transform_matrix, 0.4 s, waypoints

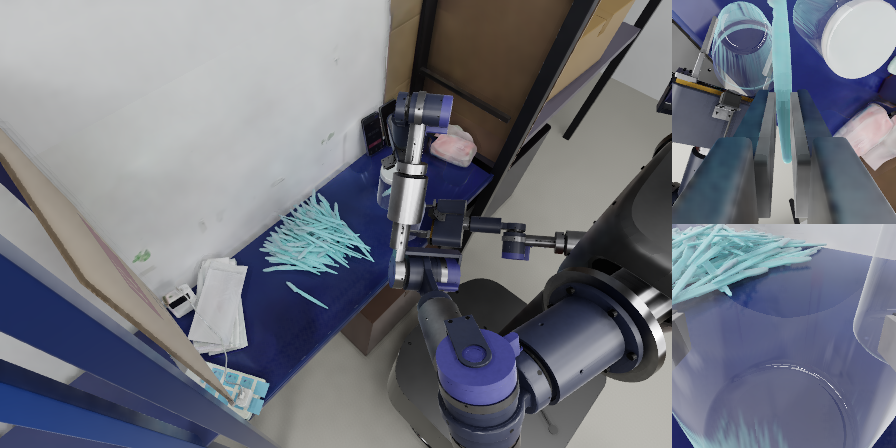R 433 -25 60, 83 48 -28, 50 -87 0, 84. L 460 8 298, 5 -30 -95, 83 -52 21, 6. Camera 85 635 1160, 38 -38 -84, -70 -71 0
right matrix: 0.238 0.498 0.834 0.433 0.139 -0.867 0.478 -0.025 0.961 0.002 -0.275 0.060; gripper: 0.084
left matrix: 0.557 0.829 0.053 0.460 0.801 -0.519 -0.300 0.008 -0.221 0.209 -0.952 0.298; gripper: 0.006

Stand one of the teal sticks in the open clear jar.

right matrix: 0.262 0.485 0.835 0.434 0.145 -0.875 0.463 -0.025 0.954 0.000 -0.299 0.059; gripper: 0.080
left matrix: 0.288 0.956 -0.059 0.437 0.822 -0.278 -0.497 -0.026 -0.491 0.095 -0.866 0.282; gripper: 0.000
